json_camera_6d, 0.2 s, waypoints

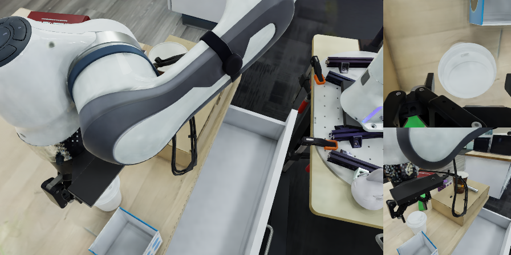R -185 102 568, 1 53 85, -53 72 -45, 88. Camera 647, 0 -54 -84
{"arm": {"position": [-0.185, 0.102, 0.568], "rotation": [0.846, 0.448, -0.289, -0.532, 0.718, -0.448], "gripper": 0.088}}

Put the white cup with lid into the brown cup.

{"arm": {"position": [-0.186, 0.109, 0.579], "rotation": [0.846, 0.450, -0.285, -0.533, 0.716, -0.451], "gripper": 0.088}}
